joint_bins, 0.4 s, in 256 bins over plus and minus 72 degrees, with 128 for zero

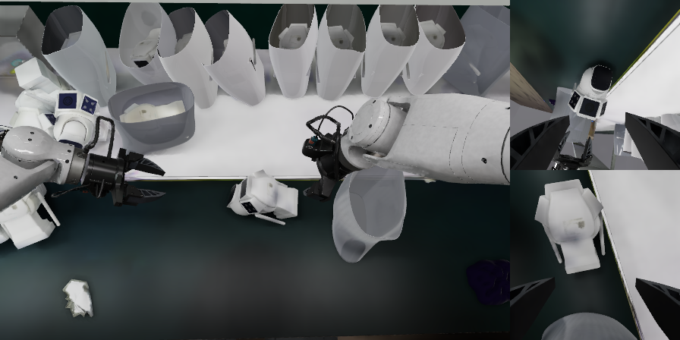R joints 40 -66 -75 -101 92 11 26, 429 -148 205, 11 31 -94, 96 -29 2, 84. L joints -5 -30 42 -76 106 7 61, 417 215 187, 3 -80 -59, 95 21 -23, 68. Camera 149 -4 856, 41 -1 -91, 0 -100 1

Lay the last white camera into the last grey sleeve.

108 115 135 139 120 126 126 239 128 128 128 128 128 128 128 192
